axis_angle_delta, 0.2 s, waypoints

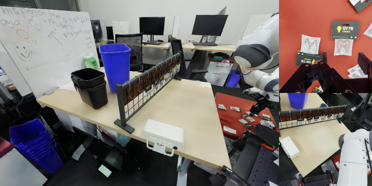R 198 -508 -120, 0 0 -100, -28 -96 0, 58. Camera 229 513 460, 67 -51 -54, -61 -79 -1

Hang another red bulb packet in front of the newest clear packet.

position: 0.0 -0.9 -2.1; rotation: -0.03 0.02 -1.00 1.5; gripper: 5.8
